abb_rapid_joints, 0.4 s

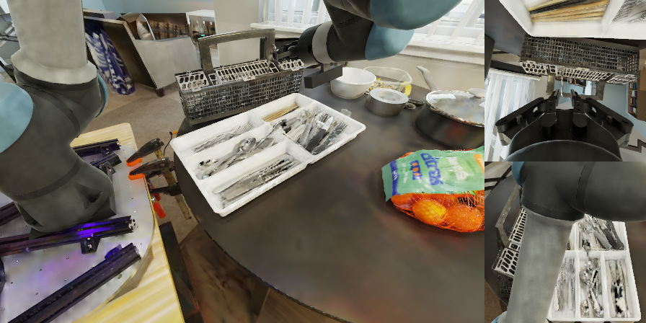R joints -209 -63 95 -70 -31 28, 590 70 217, 5 94 -32, -99 2 -11, 25. Camera 206 -394 382, 33 63 -70, 87 -49 -3
MoveAbsJ [-208.7,-63.4,95.4,-70.5,-31.4,27.9], vmax, fine, tool0;
g_MoveTo 25.4;

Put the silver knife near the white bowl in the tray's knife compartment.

MoveAbsJ [-208.6,-62.0,94.1,-69.5,-30.0,25.4], vmax, fine, tool0;
